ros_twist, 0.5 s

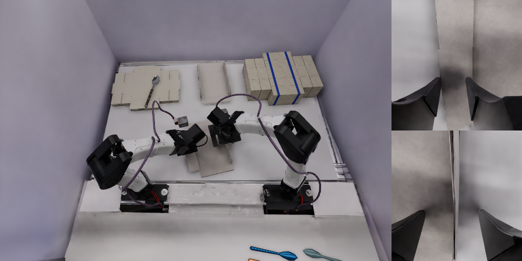R 236 -50 18, 29 7 -95, 25 -97 1, 76. L 197 124 42, 52 3 -85, 22 -97 10, 37. Camera -195 47 964, 46 4 -88, 1 -100 -4

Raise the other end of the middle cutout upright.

right_twist: {linear: {x: 0.000, y: 0.000, z: 0.000}, angular: {x: 0.00, y: 0.00, z: 0.00}}
right_gripper: {position: 0.077}
left_twist: {linear: {x: -0.001, y: -0.021, z: 0.034}, angular: {x: 0.21, y: -0.31, z: 0.07}}
left_gripper: {position: 0.024}
